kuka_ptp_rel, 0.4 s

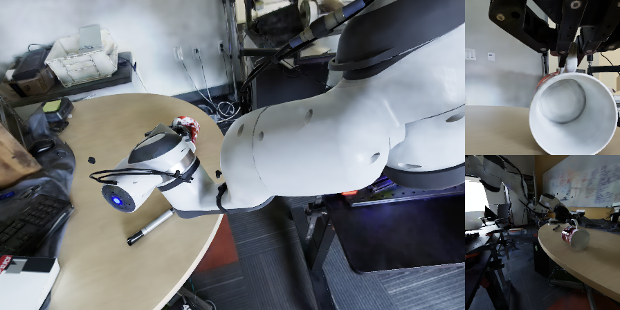R joints 61 82 -62 -100 -2 119 112, 576 -150 115, -18 -95 -27, -98 18 1, 13. Camera 417 458 559, 1 -71 -70, -99 9 -10

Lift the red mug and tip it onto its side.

PTP_REL {A1 -0.80, A2 -0.76, A3 1.01, A4 0.27, A5 -1.47, A6 0.03, A7 0.93}
GRIP(0.2)
